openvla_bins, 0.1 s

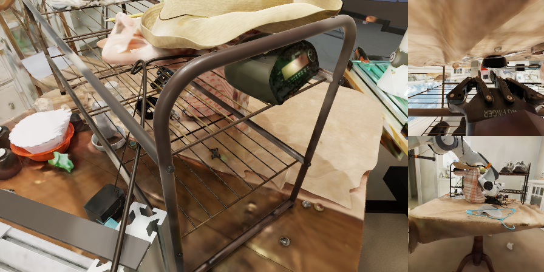R -154 -159 855, -75 65 -13, 57 52 -63, 29. Camera 496, 0 -77 -64

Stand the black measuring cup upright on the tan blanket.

124 132 128 128 128 128 88
